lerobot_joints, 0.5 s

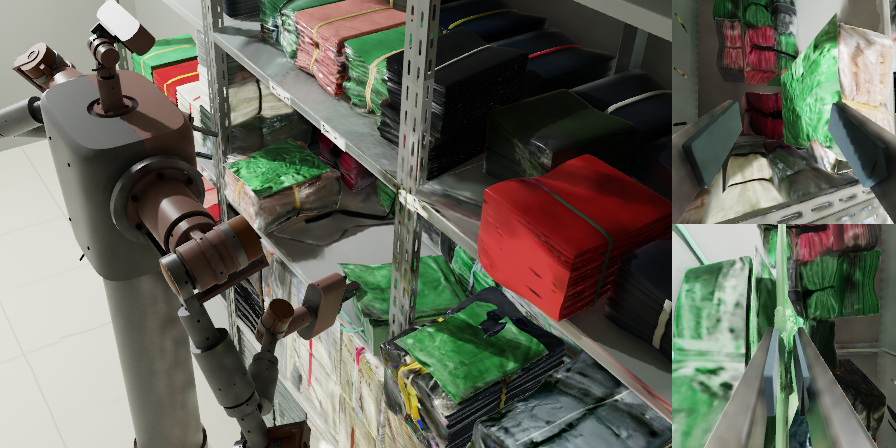R joints 103 -71 -142 -100 -45 37 -12, 446 -125 136, 93 30 -20, 23 -9 97, 9. L joints -35 -50 68 -124 60 -19 -13, 378 478 244, 84 -44 -32, -34 4 -94, 60. Camera -386 -1361 1378, 44 69 -58, 84 -54 0
{"right_j1.pos": 102.8, "right_j2.pos": -71.2, "right_j3.pos": -142.2, "right_j4.pos": -100.4, "right_j5.pos": -45.2, "right_j6.pos": 37.5, "right_j7.pos": -11.9, "right_grip.pos": 12, "left_j1.pos": -35.3, "left_j2.pos": -49.8, "left_j3.pos": 68.4, "left_j4.pos": -123.6, "left_j5.pos": 59.9, "left_j6.pos": -19.2, "left_j7.pos": -13.1, "left_grip.pos": 78}

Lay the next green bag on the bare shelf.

{"right_j1.pos": 109.0, "right_j2.pos": -72.4, "right_j3.pos": -143.3, "right_j4.pos": -108.2, "right_j5.pos": -38.1, "right_j6.pos": 40.4, "right_j7.pos": -25.0, "right_grip.pos": 0, "left_j1.pos": -35.3, "left_j2.pos": -49.8, "left_j3.pos": 68.4, "left_j4.pos": -123.6, "left_j5.pos": 59.9, "left_j6.pos": -19.2, "left_j7.pos": -13.1, "left_grip.pos": 77}
